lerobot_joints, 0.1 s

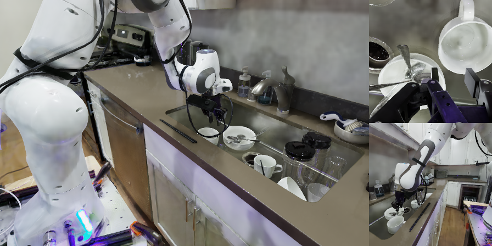R joints 12 35 0 -114 -5 163 8, 651 139 -27, 24 3 -97, -17 99 -1, 40. Camera -17 -506 467, 53 70 -48, 79 -61 -1
{"j1.pos": 11.5, "j2.pos": 34.8, "j3.pos": 0.2, "j4.pos": -114.0, "j5.pos": -5.3, "j6.pos": 162.9, "j7.pos": 7.9, "grip.pos": 46}

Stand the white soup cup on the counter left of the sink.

{"j1.pos": 16.9, "j2.pos": 41.1, "j3.pos": 1.1, "j4.pos": -100.1, "j5.pos": -4.3, "j6.pos": 144.9, "j7.pos": 12.4, "grip.pos": 46}
